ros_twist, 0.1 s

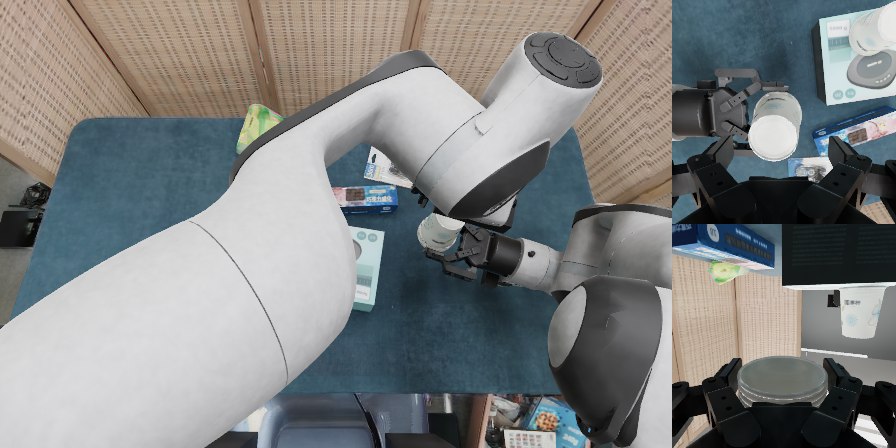R 487 -226 171, 32 95 0, -95 32 0, 72. L 486 -223 292, 1 -1 -100, 31 95 -1, 85. Camera 237 -29 857, 36 -1 -93, 1 -100 1

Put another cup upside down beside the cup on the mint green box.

right_twist: {linear: {x: 0.000, y: 0.000, z: 0.000}, angular: {x: 0.00, y: 0.00, z: 0.00}}
right_gripper: {position: 0.072}
left_twist: {linear: {x: -0.001, y: 0.004, z: -0.093}, angular: {x: 0.00, y: 0.00, z: 0.00}}
left_gripper: {position: 0.085}
